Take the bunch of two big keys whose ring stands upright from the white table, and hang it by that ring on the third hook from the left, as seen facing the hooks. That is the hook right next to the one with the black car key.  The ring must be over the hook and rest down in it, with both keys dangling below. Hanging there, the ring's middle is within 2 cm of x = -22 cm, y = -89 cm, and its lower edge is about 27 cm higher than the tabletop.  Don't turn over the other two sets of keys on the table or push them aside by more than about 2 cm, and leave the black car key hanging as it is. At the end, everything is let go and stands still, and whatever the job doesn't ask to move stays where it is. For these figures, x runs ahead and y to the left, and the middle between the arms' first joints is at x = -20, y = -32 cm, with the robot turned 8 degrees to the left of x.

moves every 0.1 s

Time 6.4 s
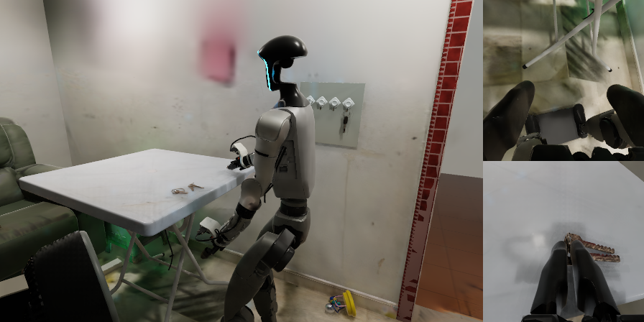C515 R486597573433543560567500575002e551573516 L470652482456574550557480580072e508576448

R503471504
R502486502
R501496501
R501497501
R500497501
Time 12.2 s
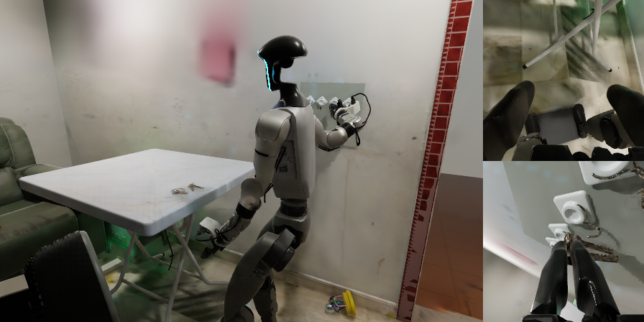C515 R605530589486474596537588529002e583555518 L470652482456574550557480580072e508576448

R502503503
R502503503
R503504503
R503505503
R503505503
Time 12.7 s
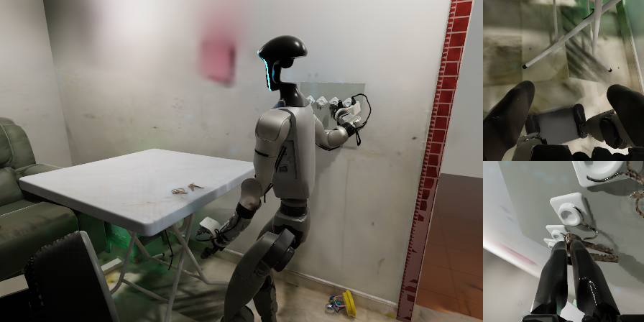C515 R605531590486474596537588529002e584554518 L470652482456574550557480580072e508576448

R502504503
R502504503
R502504503
R503504503
R503505502
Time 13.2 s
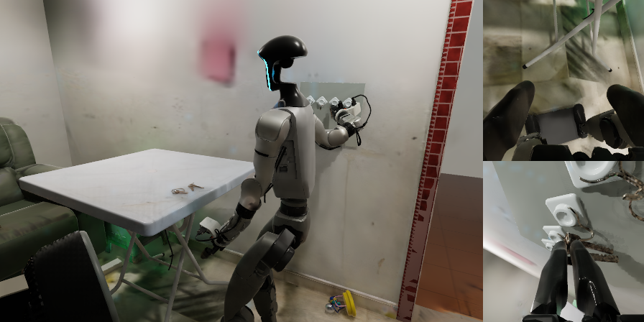C515 R606532590486474596537588529002e584554519 L470652482456574550557480580072e508576448

R502505502
R502505502
R503505502
R502506502
R502505502
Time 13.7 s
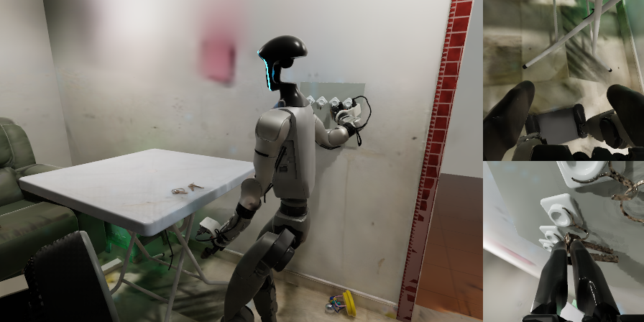C515 R606533591486474596537588529002e584554518 L470652482456574550557480580072e508576448

R502505502
R503506502
R502505502
R502505502
R502505502
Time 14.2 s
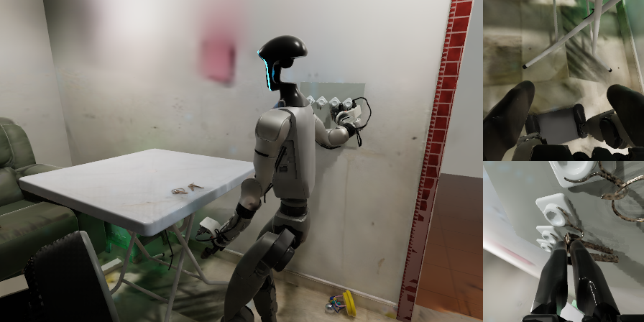C515 R607534591486474596537588529002e584553518 L470652482456574550557480580072e508576448

R502505502
R502504502
R502504502
R502505502
R501504501
